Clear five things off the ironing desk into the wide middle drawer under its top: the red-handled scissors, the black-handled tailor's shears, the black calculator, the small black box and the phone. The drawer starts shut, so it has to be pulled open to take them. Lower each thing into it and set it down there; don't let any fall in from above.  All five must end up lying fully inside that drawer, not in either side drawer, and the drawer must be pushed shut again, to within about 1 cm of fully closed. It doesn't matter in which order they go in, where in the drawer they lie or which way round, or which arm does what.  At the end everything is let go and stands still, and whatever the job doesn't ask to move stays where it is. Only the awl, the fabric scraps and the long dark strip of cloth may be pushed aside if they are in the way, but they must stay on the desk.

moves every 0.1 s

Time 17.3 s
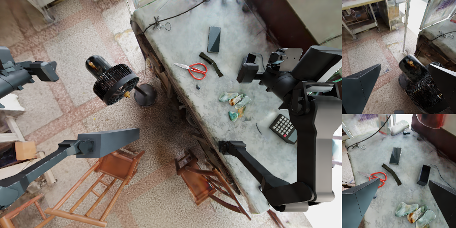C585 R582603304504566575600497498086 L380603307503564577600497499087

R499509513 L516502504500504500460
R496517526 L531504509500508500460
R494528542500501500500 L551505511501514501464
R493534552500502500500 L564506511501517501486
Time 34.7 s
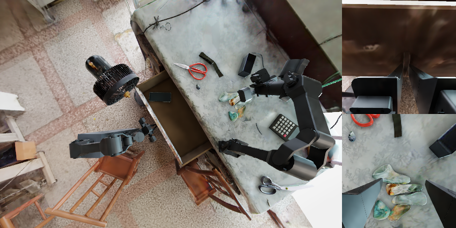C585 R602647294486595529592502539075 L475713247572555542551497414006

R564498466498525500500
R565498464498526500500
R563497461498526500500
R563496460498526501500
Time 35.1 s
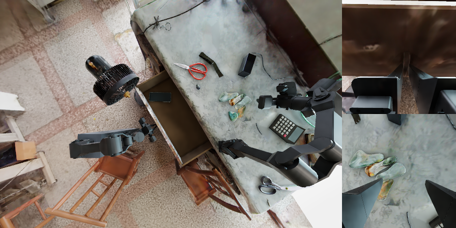C585 R627646278496595530600503504075 L475713247572555542551497414006

R561496457498525501500
R559497455498525501500
R556497452498524501500
R555497450498523501500
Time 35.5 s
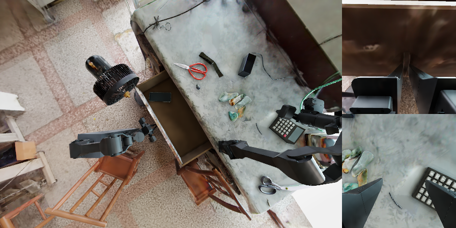C585 R650645259504596527595504469075 L475713247572555542551497414006

R552497447499522501500
R549497444499522501500
R543497444499520501500
R539497445499519501500
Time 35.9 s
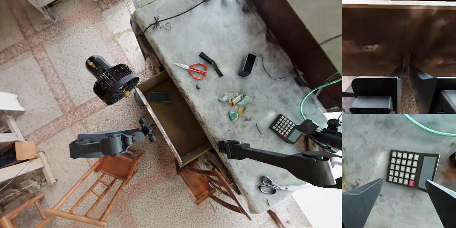C585 R669645237510597523582505443075 L475713247572555542551497414006

R527497456499514501500
R517498468499510501500
R507499485500504501500
R503499495
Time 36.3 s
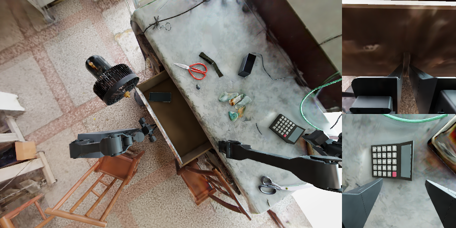C585 R674644226511597521574506433075 L475713247572555542551497414006

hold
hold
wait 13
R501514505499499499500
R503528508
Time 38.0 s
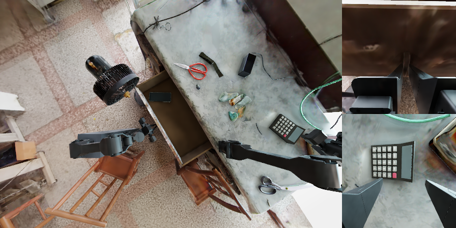C585 R675647227512597521575505434075 L475713247572555542551497414006

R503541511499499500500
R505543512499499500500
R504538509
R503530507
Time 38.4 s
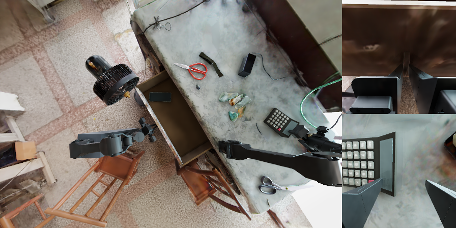C585 R676662231511597521576505436076 L475713247572555542551497414006

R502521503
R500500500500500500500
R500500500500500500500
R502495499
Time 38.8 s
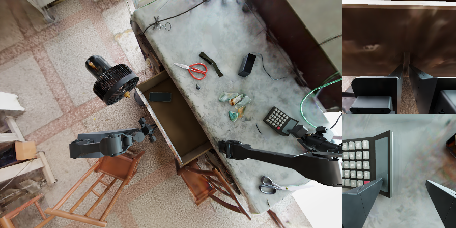C585 R676663232512597523576506435077 L475713247572555542551497414006

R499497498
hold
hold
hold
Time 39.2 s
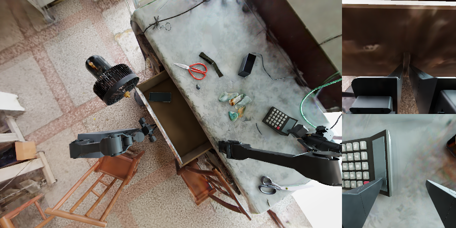C585 R676663232511597522576506435077 L475713247572555542551497414006

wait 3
R499488500
R499474500
R498456506499499501494
R494447511499498504494
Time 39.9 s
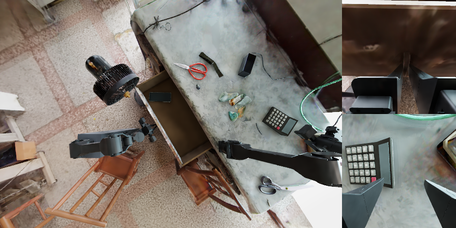C585 R676652232510598520577505436070 L475713247572555542551497414006

R491454525495496509500
R486467537491494514500
R489492530492494513500
R494510514495497510500
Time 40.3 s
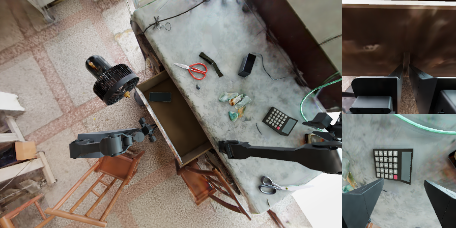C585 R673642243493599510579512441071 L475713247572555542551497414006

R499511503498499505500
R499503501
R500498502
R500498501
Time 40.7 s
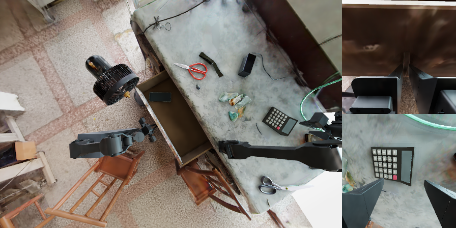C585 R673644243490599508580513441071 L475713247572555542551497414006

hold
hold
hold
R499514503500500501500
R498528505500499502500
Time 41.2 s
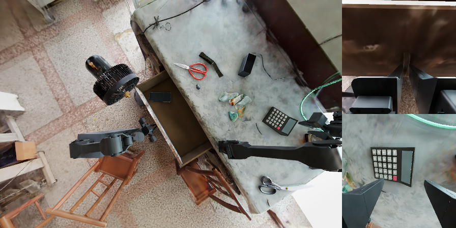C585 R672647244489599509580514441071 L475713247572555542551497414006

R497540506500498503500
R498543506
R498537505
R499529503
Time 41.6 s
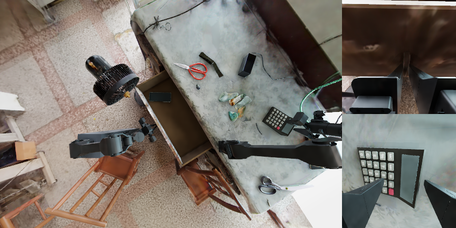C585 R671663246487599508581515443071 L475713247572555542551497414006

R499520502
R499516502
R500508501
R500502500
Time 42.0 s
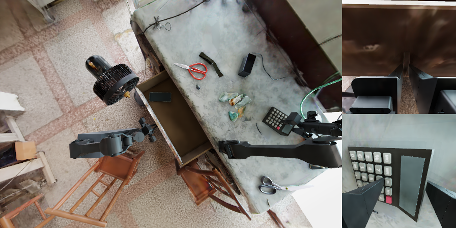C585 R671668246487599508580515443071 L475713247572555542551497414006

R500500500500500501460
R500501500500500501460
R500500501500500500460
R500502500500500500460
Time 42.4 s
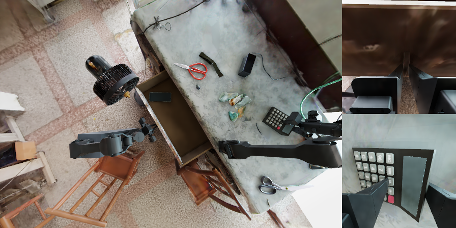C585 R670667247486598510580517443053 L475713247572555542551497414006

R500502499499499500460
R500502499499499500460
R496491498501500501490
R493480497502501502490
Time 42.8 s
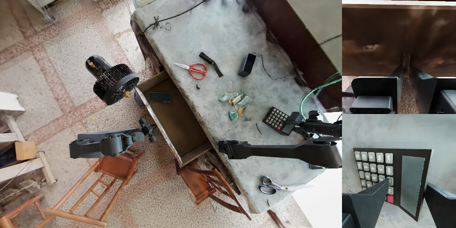C585 R670665247486598511580518442045 L475713247572555542551497414006

R490468497510502507460
R488461497518503511460
R490465498519504510471
R491472499516503508483
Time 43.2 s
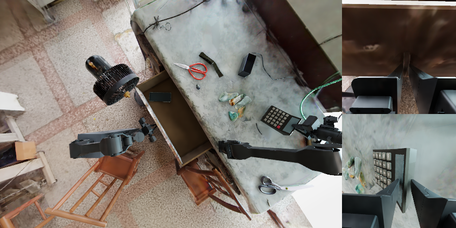C585 R666652245475592531574539445016 L475713247572555542551497414006

R495485500509502504484
R499494500503501501484
R500500500500500500484
hold
